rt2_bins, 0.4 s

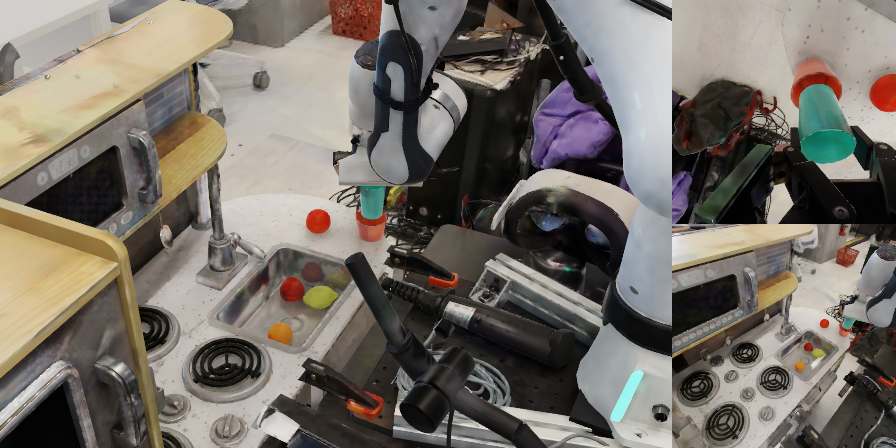R 521 -365 108, 18 -36 -91, 88 47 -1, 49. Camera 1 728 856, 39 -72 -57, -88 -48 0

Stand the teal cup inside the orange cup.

0 127 128 102 128 128 128 231
